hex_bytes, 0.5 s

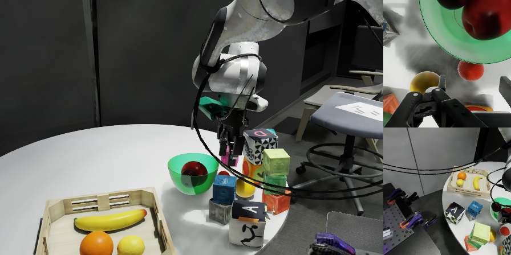R 104 481 1011, -11 99 -3, -28 0 96, 70. Camera 570, 0 35 94, 100 0 0

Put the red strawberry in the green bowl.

7FE8008078078007FE343
